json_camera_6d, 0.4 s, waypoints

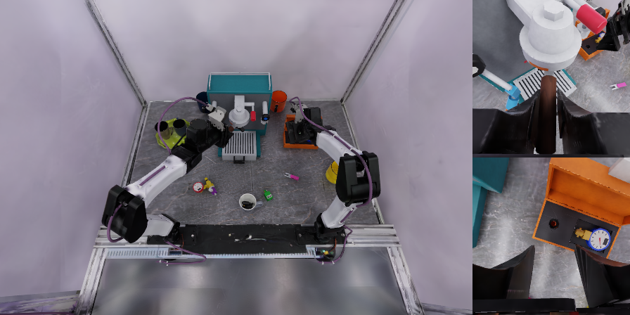R 279 -101 1035, -14 -20 97, 95 -29 8, 62. L -33 -103 891, 60 -51 62, 79 49 -36, 22. Camera 951, -1 -50 -87
{"right": {"position": [0.279, -0.101, 1.035], "rotation": [-0.264, -0.936, -0.233, 0.954, -0.289, 0.082], "gripper": 0.062}, "left": {"position": [-0.033, -0.103, 0.891], "rotation": [0.120, -0.707, -0.697, 0.793, 0.490, -0.361], "gripper": 0.022}}

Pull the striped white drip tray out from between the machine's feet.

{"right": {"position": [0.279, -0.101, 1.035], "rotation": [-0.262, -0.937, -0.231, 0.954, -0.287, 0.082], "gripper": 0.063}, "left": {"position": [-0.053, -0.120, 0.905], "rotation": [0.222, -0.612, -0.759, 0.449, 0.755, -0.478], "gripper": 0.000}}
